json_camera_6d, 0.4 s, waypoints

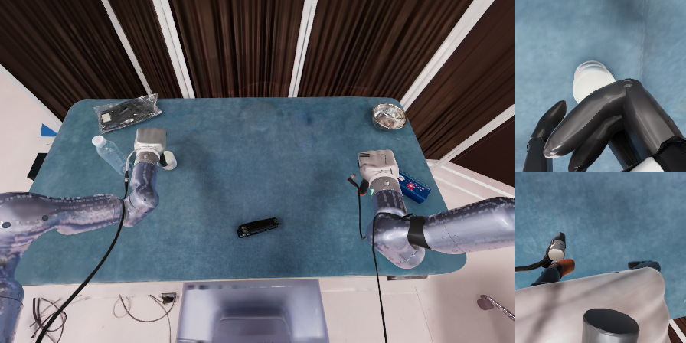R 303 21 670, -1 42 91, 19 -89 41, 73, tips 1 82 133, -7 143 150, -15 76 83, -32 81 78, -49 78 72. L -309 -63 768, 10 30 95, -14 -94 31, 75, tips 9 79 133, 23 143 145, 24 81 83, 41 86 74, 58 82 68. Camera 725, 1 -48 -88
{"right": {"position": [0.303, 0.021, 0.670], "rotation": [-0.982, -0.177, 0.073, 0.191, -0.892, 0.410], "gripper": 0.073, "thumb": [0.001, 0.082, 0.133], "index": [-0.007, 0.143, 0.150], "middle": [-0.015, 0.076, 0.083], "ring": [-0.032, 0.081, 0.078], "little": [-0.049, 0.078, 0.072]}, "left": {"position": [-0.309, -0.063, 0.768], "rotation": [-0.986, 0.159, 0.052, -0.135, -0.940, 0.313], "gripper": 0.075, "thumb": [0.009, 0.079, 0.133], "index": [0.023, 0.143, 0.145], "middle": [0.024, 0.081, 0.083], "ring": [0.041, 0.086, 0.074], "little": [0.058, 0.082, 0.068]}}

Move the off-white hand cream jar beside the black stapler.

{"right": {"position": [0.303, 0.022, 0.670], "rotation": [-0.981, -0.178, 0.074, 0.192, -0.891, 0.411], "gripper": 0.079, "thumb": [0.001, 0.083, 0.132], "index": [-0.007, 0.142, 0.150], "middle": [-0.015, 0.076, 0.083], "ring": [-0.032, 0.081, 0.078], "little": [-0.049, 0.078, 0.072]}, "left": {"position": [-0.313, -0.037, 0.803], "rotation": [-0.986, 0.160, 0.051, -0.136, -0.940, 0.313], "gripper": 0.082, "thumb": [0.009, 0.079, 0.133], "index": [0.023, 0.143, 0.145], "middle": [0.024, 0.081, 0.083], "ring": [0.041, 0.086, 0.074], "little": [0.058, 0.082, 0.068]}}
